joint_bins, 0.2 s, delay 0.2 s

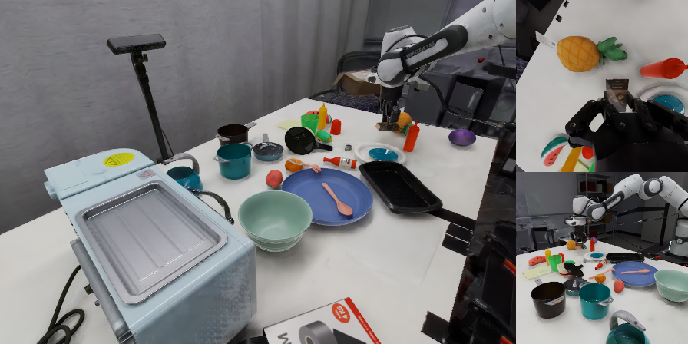R joints -43 55 9 -65 -22 123 -66, 600 -507 70, -6 -20 -98, -65 75 -11, 45. Camera 311 572 492, 57 -62 -54, -75 -66 -2

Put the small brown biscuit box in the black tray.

132 114 126 109 133 127 152 16
